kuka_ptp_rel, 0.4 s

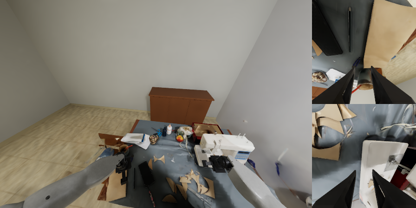R joints 11 -39 6 102 54 -14 67, 464 -393 107, 30 -4 -95, 95 0 30, 41. L joints 22 59 -58 -107 -58 -20 65, 441 281 107, 17 6 -98, -34 94 0, 40. Torso joints -47. Base. Camera 152 57 882, 83 -1 -55, 0 -100 1

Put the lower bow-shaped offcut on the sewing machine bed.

R: PTP_REL {A1 -10.26, A2 6.98, A3 12.23, A4 -1.17, A5 7.53, A6 -8.49, A7 9.31}
R: GRIP(41.7)
L: GRIP(39.9)
